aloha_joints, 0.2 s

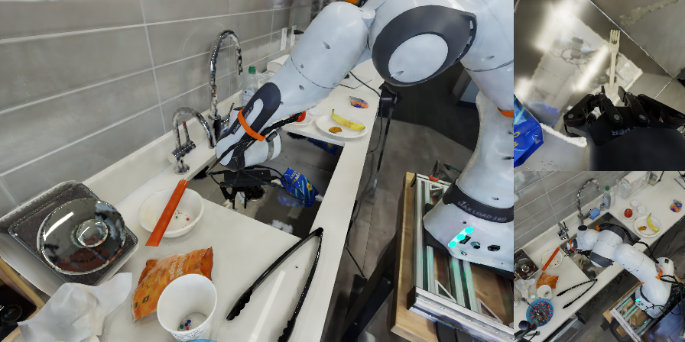R joints 30 54 -21 -103 48 148 27, 592 100 55, -4 11 -99, 80 60 4, 37. Camera 272 637 677, 35 -72 -60, -88 -48 6
[0.524, 0.950, -0.363, -1.806, 0.837, 2.578, 0.476, 0.42]

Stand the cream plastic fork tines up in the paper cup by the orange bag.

[0.527, 0.993, -0.357, -1.755, 0.837, 2.562, 0.522, 0.42]
